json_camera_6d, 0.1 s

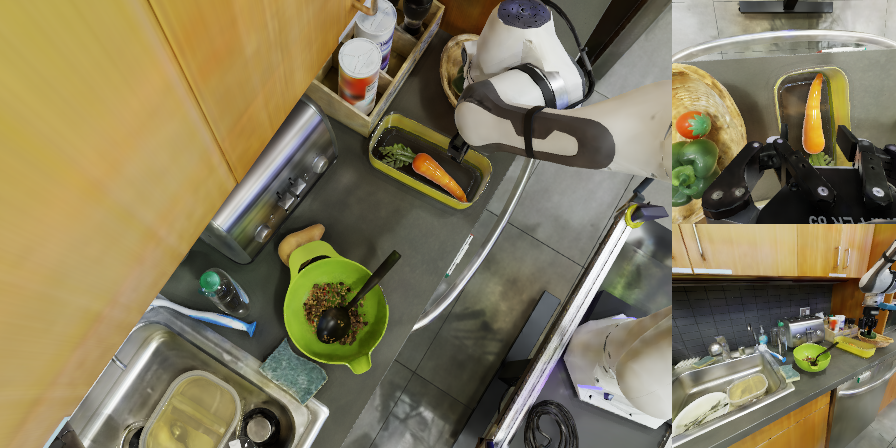R 239 -142 1139, -3 41 91, -61 71 -35, 57. Camera 1194, 0 -24 -97
{"arm": {"position": [0.239, -0.142, 1.139], "rotation": [0.790, 0.569, -0.228, -0.612, 0.712, -0.345], "gripper": 0.057}}

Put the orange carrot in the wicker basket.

{"arm": {"position": [0.236, -0.118, 1.136], "rotation": [0.790, 0.559, -0.253, -0.613, 0.703, -0.362], "gripper": 0.056}}
